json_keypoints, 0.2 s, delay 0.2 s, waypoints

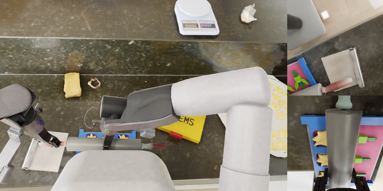R 323 56 56, 2 18 -98, -100 5 -1, 50. L 310 235 119, 11 -1 -99, 40 92 4, 49. Camera -7 11 846, 56 -11 -82, -6 -99 9
{"right": {"points": [320.8, 34.9, 174.1, 357.5, 54.3, 56.3, 288.1, 58.1, 55.8]}, "left": {"points": [296.4, 235.3, 238.2, 323.5, 266.1, 120.3, 296.3, 202.9, 117.6]}}

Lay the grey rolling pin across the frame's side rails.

{"right": {"points": [320.5, 35.7, 166.6, 335.8, 56.1, 48.5, 308.1, 57.6, 48.5]}, "left": {"points": [297.1, 235.1, 237.2, 324.1, 266.3, 119.3, 296.1, 202.5, 116.6]}}
